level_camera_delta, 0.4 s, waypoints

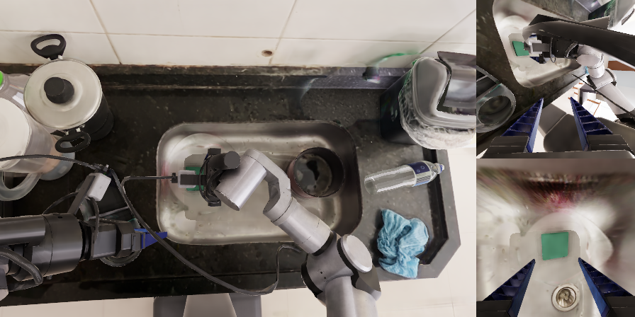R 7 930 121, -34 93 10, -2 -12 99, 89. L -93 654 -22, 70 70 12, 71 -70 -8, 57. Camera 1004, 11 98 19, 99 -11 0

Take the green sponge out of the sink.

R499511500500500500501 L500500500500500500499
